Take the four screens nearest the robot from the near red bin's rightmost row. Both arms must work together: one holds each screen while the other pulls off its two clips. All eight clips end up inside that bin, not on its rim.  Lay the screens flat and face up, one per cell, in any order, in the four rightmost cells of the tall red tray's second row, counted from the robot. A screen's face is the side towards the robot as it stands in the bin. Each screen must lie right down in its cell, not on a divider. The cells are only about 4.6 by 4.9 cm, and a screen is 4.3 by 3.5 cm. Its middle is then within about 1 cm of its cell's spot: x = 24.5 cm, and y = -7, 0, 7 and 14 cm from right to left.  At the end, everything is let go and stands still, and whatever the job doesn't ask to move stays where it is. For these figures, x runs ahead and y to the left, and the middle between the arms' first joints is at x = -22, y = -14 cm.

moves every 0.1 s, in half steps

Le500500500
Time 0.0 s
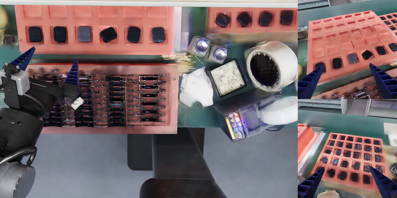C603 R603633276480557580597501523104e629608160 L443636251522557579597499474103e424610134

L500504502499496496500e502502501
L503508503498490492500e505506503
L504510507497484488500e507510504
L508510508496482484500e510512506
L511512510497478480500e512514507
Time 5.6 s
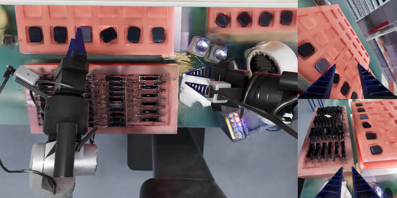C603 R522650233419559505505499600022e620613180 L455637263494547588553427543051e439623141

R452516440498486500500
R472512462498492500500
R479510458500496500500
R476514444
R468516428498496500500
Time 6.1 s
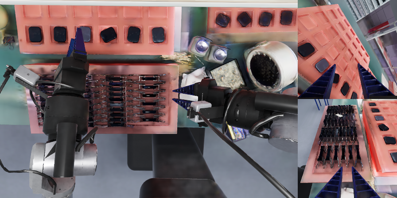C603 R515654220419559500500500600022e618616176 L455637263494547588553427543051e439623141

R481508455
R481508455
R479512449
R477512442
R483508455
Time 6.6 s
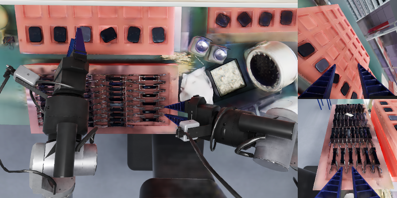C603 R510657209419559499499500600022e616619168 L455637263494547588553427543051e439623141

R489504472
R494506477
R495510481
R496510476
R496506483
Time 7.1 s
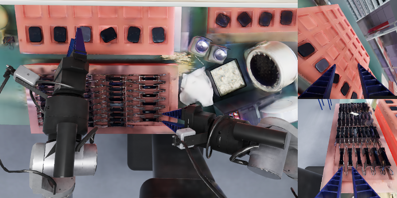C603 R509659203419559499499500600022e616619164 L455637263494547588553427543051e439623141

R496506484
R497506488
R497504488
R497504488
R497504488
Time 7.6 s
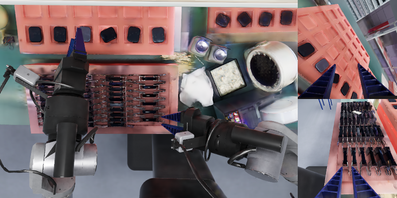C603 R509661200419559499499500600022e616619161 L455637263494547588553427543051e439623141

R496502491
R497500495
R497500497
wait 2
R500504498
R497510497
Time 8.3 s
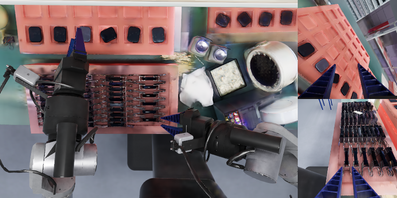C603 R508661200419559499499500600022e616620160 L455637263494547588553427543051e439623141

R497514497
R497514497
R499516496
R499514496500502500500
R500514498
